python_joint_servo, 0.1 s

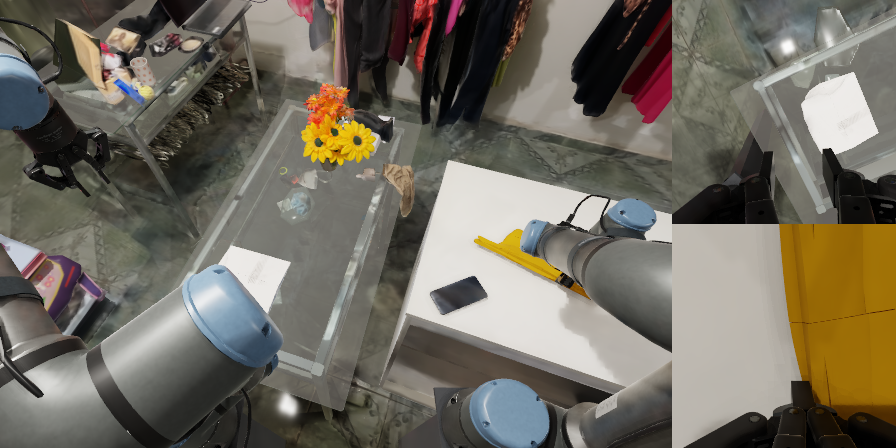R joints -113 -100 -129 -41 90 -72, 347 -599 104, 1 0 -100, 75 -66 1, 0. L joints -47 -75 -88 -107 90 -7, 357 457 504, -1 -1 -100, 76 -65 0, 36. Camera -95 -11 1031, 56 2 -83, 1 -100 -2
right.servo_j([-1.976, -1.749, -2.246, -0.715, 1.574, -1.265])
right.gripper.move(0.000)
left.servo_j([-0.818, -1.313, -1.535, -1.869, 1.575, -0.131])
left.gripper.move(0.036)

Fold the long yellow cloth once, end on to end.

right.servo_j([-1.977, -1.758, -2.237, -0.717, 1.574, -1.266])
left.gripper.move(0.035)
